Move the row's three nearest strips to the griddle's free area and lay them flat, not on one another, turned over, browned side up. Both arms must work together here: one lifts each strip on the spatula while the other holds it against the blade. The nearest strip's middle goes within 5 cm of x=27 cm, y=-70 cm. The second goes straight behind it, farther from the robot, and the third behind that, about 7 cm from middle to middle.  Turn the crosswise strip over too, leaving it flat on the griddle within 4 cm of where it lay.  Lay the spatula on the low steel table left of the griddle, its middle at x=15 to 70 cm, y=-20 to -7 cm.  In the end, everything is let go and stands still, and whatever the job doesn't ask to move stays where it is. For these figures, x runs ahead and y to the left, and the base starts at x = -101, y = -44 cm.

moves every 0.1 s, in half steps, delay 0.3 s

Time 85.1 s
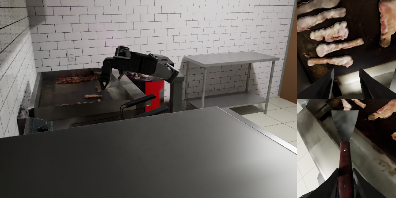C520 R452627731496572431410528534024e443597838 L428633661478598500496499600044e508579628

R511512449499498490490e478536440 L506524485501490492500
R508518441499500490490e477544432 L508530485501488490500
R519518424497496490490 L510534483502486488500
R516510446499496494490 L508526489501490492500
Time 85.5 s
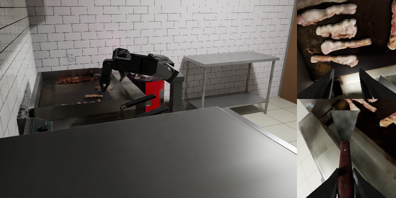C520 R456628719500571430410531532024e438600825 L429635657481598499488499599044e509579628

R500510460499500494490 L505522495501492494500
R497516463499502494490e493534463 L505524497501492492500
R499520462499500492490e492538460 L505526497501494492500
R513518466499496492490 L502522500501496494500
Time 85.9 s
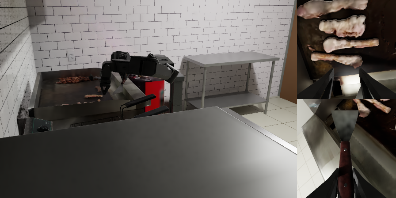C520 R459631709505571430412536530024e435605814 L430638655486599498480499598044e508580628

R502508474 L502518502501496494500
R499508480499500496490 L502516502
R501508480 L499514504499498496500
R501510482 L501514504
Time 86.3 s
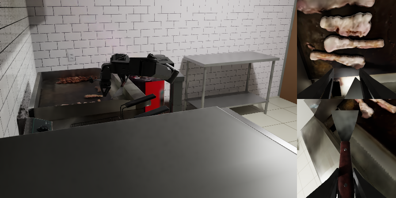C520 R459634703508571430413539529024e434609808 L431641653489599498476499597044e507581628

R503510480501500496490 L501514504501498496500
R503512480 L501514506
R500510486 L499512506
R499508492e499518490 L499510506
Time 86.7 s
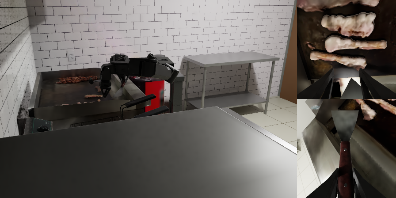C520 R459634700509570429413541529024e434610806 L431642653489599498473499596044e507581628

R499506496e499518494 L499508506
R503506494 L501508506
R503498494 L501508506
R501496494 L499506506
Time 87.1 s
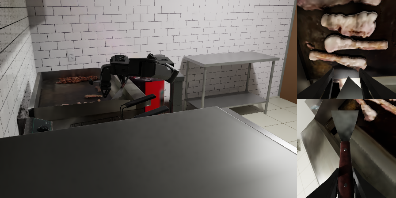C520 R459635698509570429413541529024e434611804 L431643653490599498473499596044e506582628

R501498496 L499504506
L499502506
hold
hold
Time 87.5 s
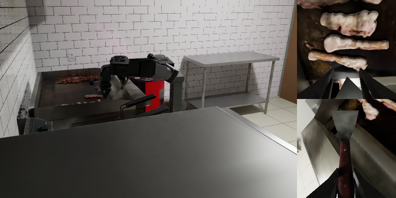C520 R460636698510570430414541529024e433612803 L431644653491600499472499596044e506582628

hold
hold
R500502498 L505516495501500492460
R501506496 L510532487502500486460
R501508494 L507542483502498484471
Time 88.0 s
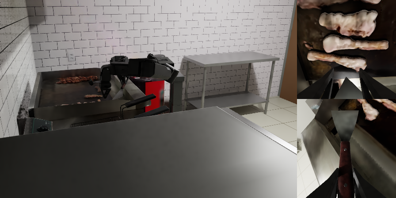C520 R460636698510570429414542529024e433613803 L431644653491600498473499596044e505582628

R501510494 L505540482504496486492
R499512494 L502540488504498486500
R499514496 L501542490504498486500
R499514496 L503526494501498492500
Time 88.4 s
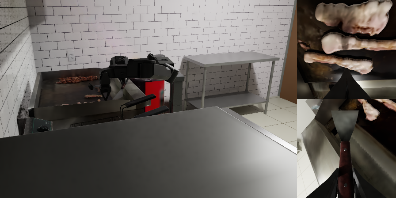C520 R460636697510570429414542529024e433613803 L433650652500600500473500596000e503583628

R501514496500500502490 L508510497
R501514496 L516510500
R504516499 L524510501
R504516499 L528510504
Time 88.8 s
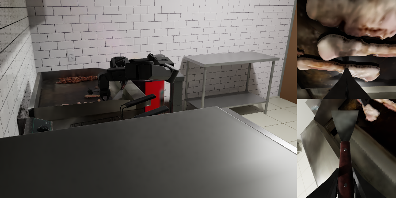C520 R459637696510569429414542529024e433614802 L433655651506600502472500596000e501585629

R505516497 L530510504
R503516496 L528494500
R502516498 L525476497
R500514498 L495476489502506500540
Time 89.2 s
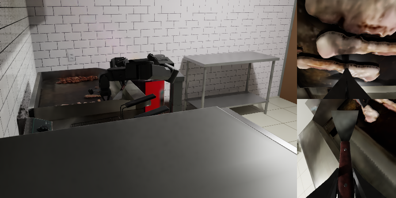C520 R459638695509569428414542529024e433615801 L434655652505600501472500596000e501585629

R500516498 L466478481501512504540
R500516498500498502490 L452488471499508504540
R502514498 L451494473497506504540
R502514500 L463498478498506502540
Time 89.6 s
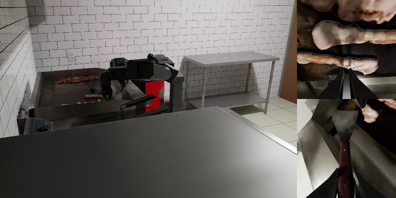C520 R459640695509569428414542529024e433616801 L437653653509600503476500597010e503584628

R500514500 L480504485498502502531
R500516500 L490512488498498502514
R502514502 L495516495
R502512502 L495514495
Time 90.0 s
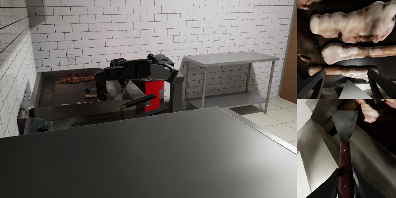C520 R459641694509569428413541528024e433617801 L429652649508600503483499599079e499584630

R502512502 L495512495
R502512502 L497506495
R502514502 L497506495
R502516502502500502490 L497510495
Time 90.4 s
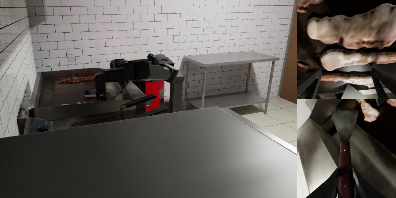C520 R459642694509568428413541528024e433618801 L429656649509600503483499598087e498585630

R502518502 L497510495
R506514503 L499508496
R505512505 L499506496
R505512505 L499506496
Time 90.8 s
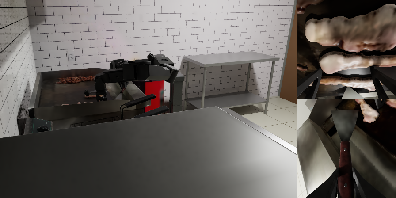C520 R459643694508568427413541528024e433618801 L429657649508600502482499598087e497586630

R505512505 L499506496
R505512505 L499506496
R503510505 L499506496
R503510505 L499506496
R502508502 L499506496
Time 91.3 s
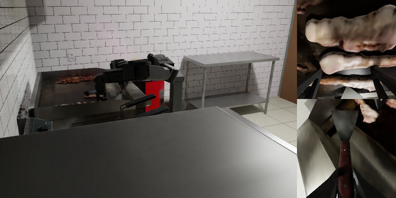C520 R459643693508568427413541528024e433618800 L429657649508600503482499598087e497586630

R502506502 L499506496
R502504502 L499506496
L499506496
L499506496
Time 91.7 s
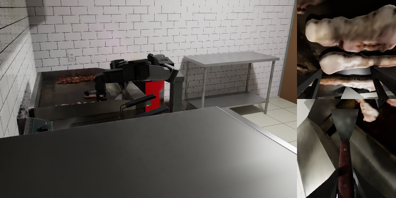C520 R459644694508568427413540528024e433618800 L429657649508600503482499598087e497586630

L499506496
R496506499497500504490 L508500503498496502500
R490510499497500510490 L517494510498490502500
R482512495496500512490 L518492517
R477510495496500512490 L513494522502500498500
R468514495499502510490 L514496516502504498494
R464518497501504510490 L516496512502510500494
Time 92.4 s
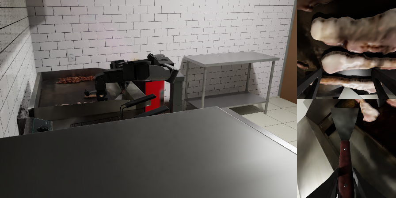C520 R459645693506567426411537527024e433619800 L429657649507600501477501597087e497586630

R460518496501504510490 L520490513502510500490
R456520498501506510490 L525484510500506500494
R456516500501508508490 L523486505500504500494
R500500500500500500490 L500500500500500500500
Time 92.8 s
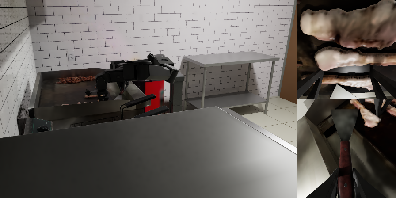C520 R457647691503565424408531523024e433619800 L430657651507600502478500598080e498586630

R500500500500500500490 L500500500500500500500
R502496498
R498496500
R500496498
